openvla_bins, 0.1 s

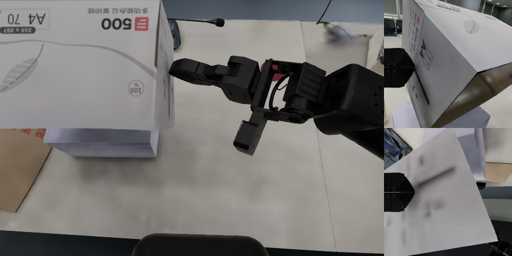R -33 -124 538, -85 -26 46, -37 -33 -87, 0. L -397 -109 540, 64 -49 59, -13 69 71, 0. Camera 848, -3 -34 -94

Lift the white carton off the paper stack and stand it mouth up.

134 128 127 119 125 132 0 135 129 128 119 135 120 0
